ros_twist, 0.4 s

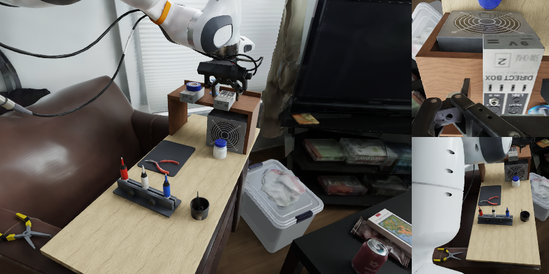R 814 -187 432, 30 0 -95, -1 100 0, 85. Camera 45 -392 744, 81 29 -52, 36 -93 4

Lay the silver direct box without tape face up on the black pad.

twist: {linear: {x: 0.000, y: 0.001, z: -0.001}, angular: {x: 0.00, y: -0.01, z: 0.01}}
gripper: {position: 0.045}
